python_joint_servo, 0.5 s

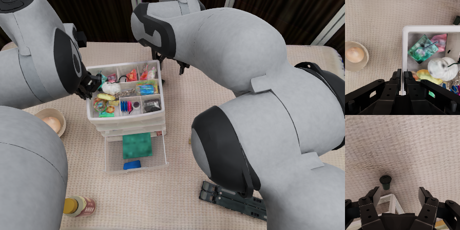R joints 23 41 -4 -87 10 117 -17, 616 -8 90, -22 4 -98, -25 -97 1, 64. L joints 61 -28 -63 -142 -30 125 -33, 442 222 232, 1 0 -100, 14 -99 1, 5. Camera 147 -21 841, 36 1 -93, 2 -100 0
right.servo_j([0.393, 0.723, -0.063, -1.517, 0.174, 2.043, -0.294])
right.gripper.move(0.064)
left.servo_j([1.066, -0.482, -1.093, -2.484, -0.531, 2.181, -0.584])
left.gripper.move(0.005)

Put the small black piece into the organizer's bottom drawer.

right.servo_j([0.399, 0.833, -0.029, -1.352, 0.193, 1.945, -0.257])
left.gripper.move(0.000)
